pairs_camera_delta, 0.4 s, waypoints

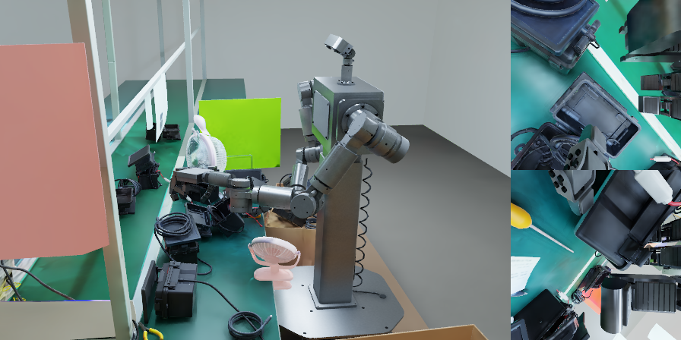R -86 144 2011, -81 57 16, 58 72 37, 69, tips -59 -53 145, -85 -143 146, -47 -138 137, -6 -90 64. L -239 106 1882, 8 89 45, -98 -2 21, 66, tips -59 75 135, -70 147 128, -49 175 130, -11 105 33. Camera 906, 0 -94 -34

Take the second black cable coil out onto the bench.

R: position x=+0 y=+0 z=+0 rotation rx=-0.3 ry=+0.3 rz=-0.1 grip=-50 thumb thumb_x=-1 thumb_y=+0 thumb_z=+0 index index_x=+0 index_y=+1 index_z=+0 middle middle_x=+0 middle_y=-1 middle_z=+0 ring ring_x=+0 ring_y=+0 ring_z=+0 | L: position x=+46 y=-4 z=+26 rotation rx=+22.1 ry=+0.7 rz=-8.0 grip=-19 thumb thumb_x=+0 thumb_y=+7 thumb_z=-5 index index_x=+5 index_y=-11 index_z=-3 middle middle_x=+6 middle_y=-12 middle_z=-1 ring ring_x=+0 ring_y=+0 ring_z=-1
